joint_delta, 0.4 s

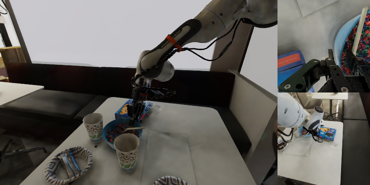R joints -30 58 34 -94 -7 142 -6, 667 74 59, -1 40 -91, -4 91 40, 28. Camera 330 500 461, 53 -74 -41, -82 -58 -1

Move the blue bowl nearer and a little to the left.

R500500500500499501507497
